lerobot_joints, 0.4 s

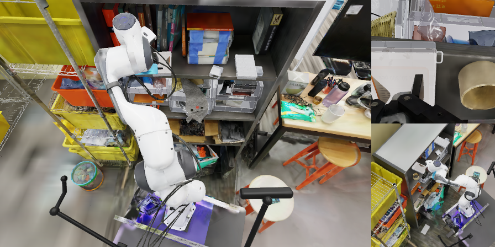R joints 11 -18 21 -82 3 91 11, 395 304 591, 39 16 -91, -38 92 0, 89. Camera -240 -116 1232, 52 17 -84, 32 -95 0
{"j1.pos": 11.1, "j2.pos": -18.4, "j3.pos": 20.8, "j4.pos": -81.7, "j5.pos": 2.7, "j6.pos": 90.8, "j7.pos": 10.8, "grip.pos": 100}

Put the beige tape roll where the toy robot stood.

{"j1.pos": 11.9, "j2.pos": -11.2, "j3.pos": 24.8, "j4.pos": -72.5, "j5.pos": -0.6, "j6.pos": 93.2, "j7.pos": 11.9, "grip.pos": 100}
